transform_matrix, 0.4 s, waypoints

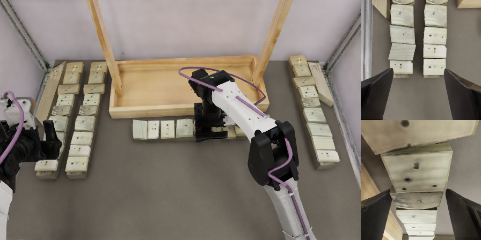R 433 -50 43, 0 -5 -100, -100 -2 0, 80. L 304 387 197, 76 1 -65, 2 -100 0, 79. Camera -20 6 875, 51 1 -86, 1 -100 -1
right matrix: 0.019 -1.000 0.000 0.433 -0.999 -0.019 -0.047 -0.050 0.047 0.001 -0.999 0.043; gripper: 0.080
left matrix: 0.649 0.020 0.761 0.304 0.014 -1.000 0.014 0.387 0.761 0.002 -0.649 0.197; gripper: 0.079

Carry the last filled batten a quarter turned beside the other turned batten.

right matrix: 0.019 -1.000 0.010 0.433 -0.999 -0.019 -0.047 -0.050 0.047 -0.009 -0.999 0.044; gripper: 0.039
left matrix: 0.648 0.020 0.761 0.304 0.014 -1.000 0.014 0.387 0.762 0.001 -0.648 0.197; gripper: 0.080
